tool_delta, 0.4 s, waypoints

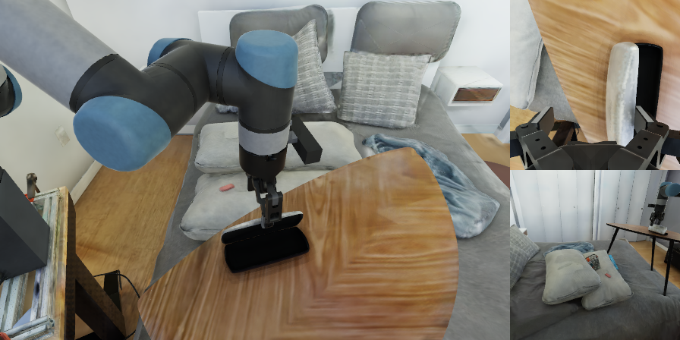R 7 405 361, -3 100 4, 29 5 -96, 85. Camera 455, 0 66 75, 100 0 0

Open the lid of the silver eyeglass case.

R498473503501500500501
